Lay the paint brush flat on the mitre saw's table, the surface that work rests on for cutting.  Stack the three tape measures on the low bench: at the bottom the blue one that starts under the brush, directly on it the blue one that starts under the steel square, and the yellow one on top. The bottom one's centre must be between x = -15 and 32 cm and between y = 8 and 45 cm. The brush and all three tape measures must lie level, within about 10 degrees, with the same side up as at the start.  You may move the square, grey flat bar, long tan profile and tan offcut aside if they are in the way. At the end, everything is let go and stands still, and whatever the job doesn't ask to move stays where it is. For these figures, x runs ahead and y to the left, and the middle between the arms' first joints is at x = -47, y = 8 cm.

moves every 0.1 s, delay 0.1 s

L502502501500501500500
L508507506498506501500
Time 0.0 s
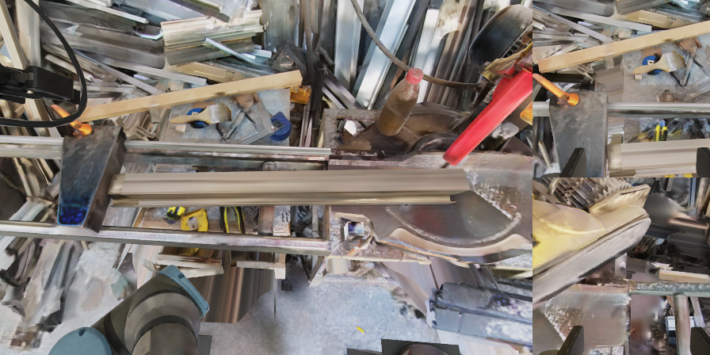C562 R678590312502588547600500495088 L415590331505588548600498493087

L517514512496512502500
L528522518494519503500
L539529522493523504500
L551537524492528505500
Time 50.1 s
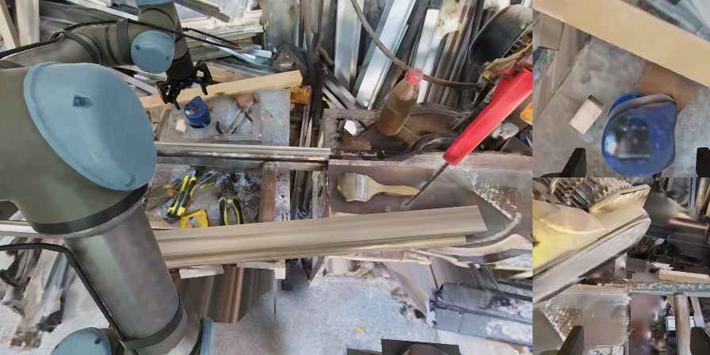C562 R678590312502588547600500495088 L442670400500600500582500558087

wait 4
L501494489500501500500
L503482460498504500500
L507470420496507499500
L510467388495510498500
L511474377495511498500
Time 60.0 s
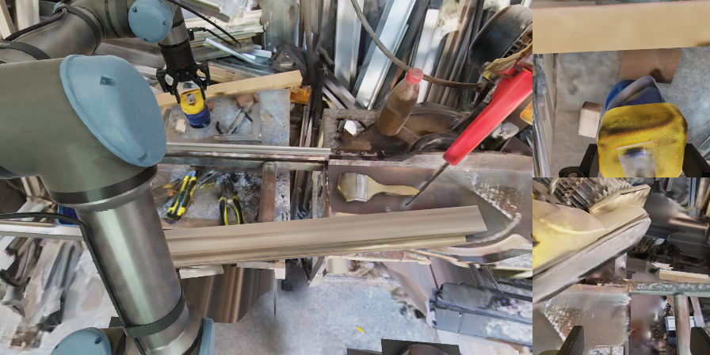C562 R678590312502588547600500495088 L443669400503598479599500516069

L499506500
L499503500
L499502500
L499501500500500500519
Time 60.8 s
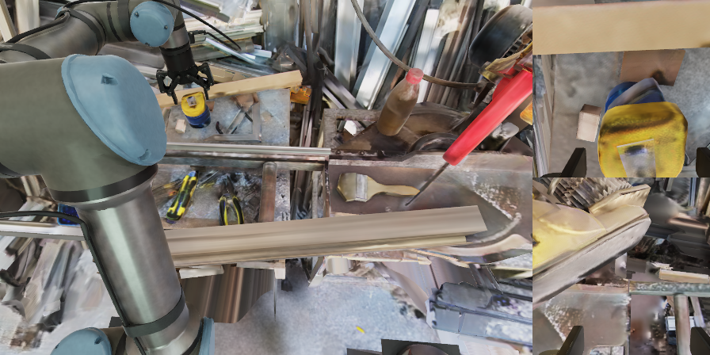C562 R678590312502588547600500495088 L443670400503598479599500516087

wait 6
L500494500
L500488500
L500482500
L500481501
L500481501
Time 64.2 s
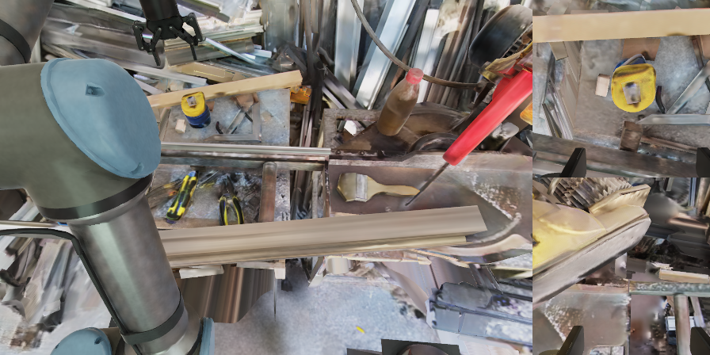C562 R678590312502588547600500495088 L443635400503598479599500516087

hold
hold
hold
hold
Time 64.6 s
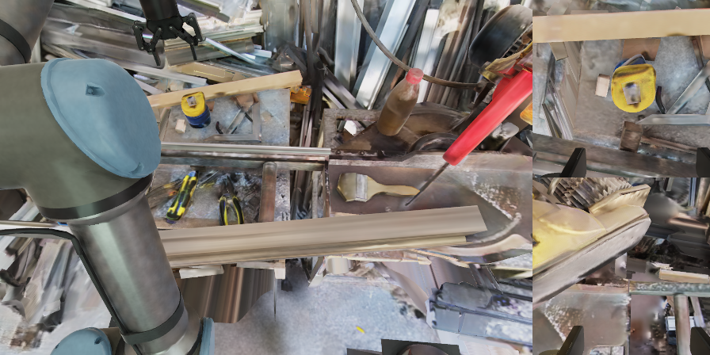C562 R678590312502588547600500495088 L443635400503598479599500516087

hold
hold
hold
hold
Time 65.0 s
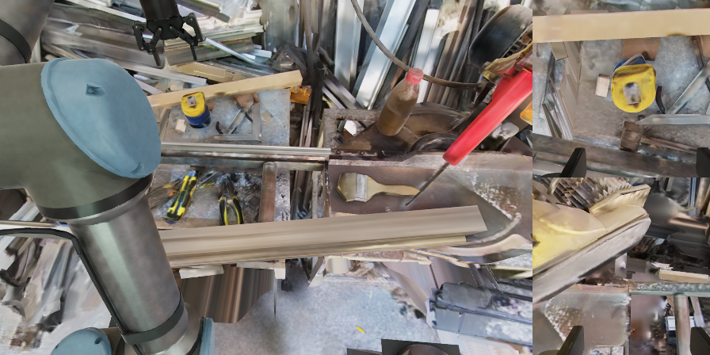C562 R678590312502588547600500495088 L443635400503598479599500516087

done
